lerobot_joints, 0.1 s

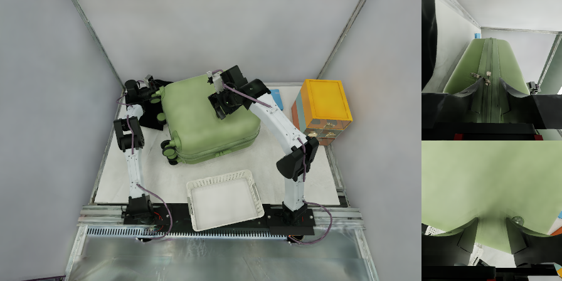R joints 35 114 126 -64 -3 -6, 380 -23 257, 46 41 -79, 68 -74 1, 57. L joints 12 159 127 27 76 -88, 610 253 129, 43 -90 -1, 5 1 100, 31. Camera -161 2 956, 49 3 -87, 1 -100 -3
{"right_j1.pos": 34.9, "right_j2.pos": 113.5, "right_j3.pos": 125.8, "right_j4.pos": -64.1, "right_j5.pos": -3.0, "right_j6.pos": -5.7, "right_grip.pos": 67, "left_j1.pos": 11.6, "left_j2.pos": 158.8, "left_j3.pos": 127.1, "left_j4.pos": 27.4, "left_j5.pos": 76.0, "left_j6.pos": -88.1, "left_grip.pos": 37}

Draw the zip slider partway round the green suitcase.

{"right_j1.pos": 34.8, "right_j2.pos": 114.9, "right_j3.pos": 123.7, "right_j4.pos": -66.7, "right_j5.pos": -3.2, "right_j6.pos": -5.7, "right_grip.pos": 69, "left_j1.pos": 11.8, "left_j2.pos": 160.0, "left_j3.pos": 126.2, "left_j4.pos": 28.2, "left_j5.pos": 75.9, "left_j6.pos": -88.4, "left_grip.pos": 35}
